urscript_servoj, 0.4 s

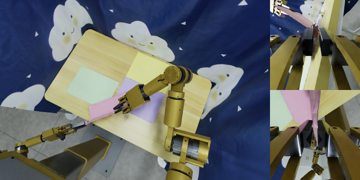R joints -29 74 72 -54 68 125 87, 359 -126 163, -48 43 -76, -70 -72 3, 9. L joints -32 -105 125 -93 28 -37 86, 195 44 26, 70 -71 0, -25 -25 -94, 10. Camera 333 -240 893, 22 10 -97, 43 -90 1
servoj([-0.5121, 1.2923, 1.2588, -0.9464, 1.1866, 2.1746, 1.5117]) # right
rq_move(231) # right
servoj([-0.5576, -1.8261, 2.1747, -1.6258, 0.4966, -0.6478, 1.4977]) # left
rq_move(226) # left

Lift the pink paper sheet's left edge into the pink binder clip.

servoj([-0.5021, 1.2801, 1.2146, -0.9403, 1.2224, 2.1516, 1.5121]) # right
rq_move(245) # right
rq_move(241) # left
